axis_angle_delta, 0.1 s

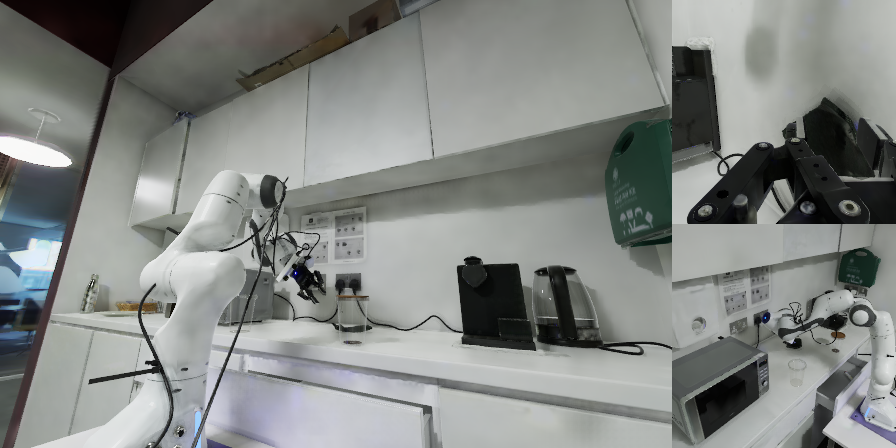R 573 40 530, -5 -74 -67, 0 67 -74, 44. Camera -365 -583 530, 83 49 26, 50 -86 2

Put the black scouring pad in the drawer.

position: 3.9 0.5 -2.5; rotation: -0.96 -0.26 0.01 3.8; gripper: 4.4
